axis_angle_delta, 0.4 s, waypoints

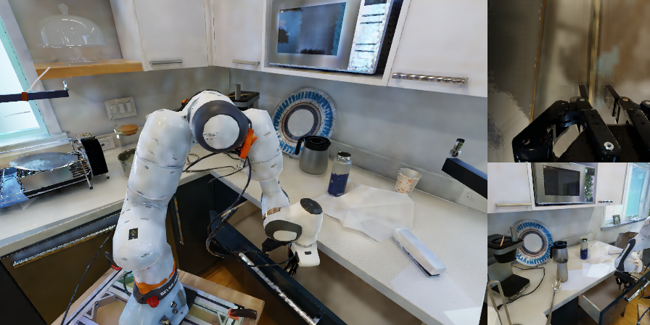R 266 -370 -147, 3 8 -100, 95 -31 1, 28. Camera -317 -402 626, 82 32 -47, 36 -93 0

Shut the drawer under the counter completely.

position: -1.6 0.1 13.7; rotation: 0.86 -0.43 -0.29 2.5; gripper: 2.8
